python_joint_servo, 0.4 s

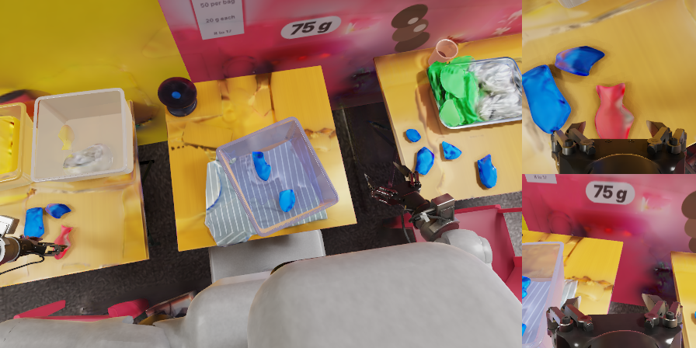R joints -125 68 70 136 30 -27 -25, 295 -331 262, 78 19 -59, 25 -97 1, 88. L joints -37 -13 136 -61 -74 6 34, 253 692 46, 11 -5 -99, -40 -92 0, 87. Camera 127 26 1129, 23 -3 -97, -15 -99 0
right.servo_j([-2.179, 1.178, 1.222, 2.378, 0.520, -0.465, -0.429])
right.gripper.move(0.088)
left.servo_j([-0.638, -0.220, 2.372, -1.072, -1.296, 0.104, 0.595])
left.gripper.move(0.087)

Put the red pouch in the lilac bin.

left.servo_j([-0.424, -0.308, 2.310, -0.997, -1.427, 0.005, 0.572])
left.gripper.move(0.088)
